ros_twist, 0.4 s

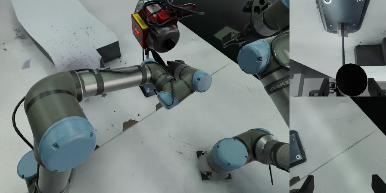R 380 -439 429, 49 1 -87, 0 -100 -2, 88. L 436 -158 268, 77 34 -54, -41 91 0, 63. Camera -177 -43 925, 55 -2 -84, -5 -100 -1

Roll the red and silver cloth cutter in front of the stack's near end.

right_twist: {linear: {x: 0.000, y: 0.000, z: 0.000}, angular: {x: 0.00, y: 0.00, z: 0.00}}
right_gripper: {position: 0.088}
left_twist: {linear: {x: 0.007, y: 0.005, z: -0.007}, angular: {x: 0.00, y: 0.00, z: 0.00}}
left_gripper: {position: 0.063}
